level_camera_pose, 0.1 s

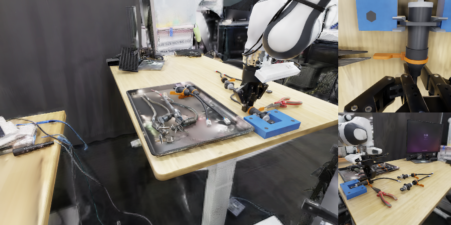R 280 327 619, 3 100 6, -93 5 -36, 22. Camera 346, -1 48 88, 100 3 0
R570582405503600506407505464022

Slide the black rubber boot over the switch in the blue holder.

R571581403505600506407507464022
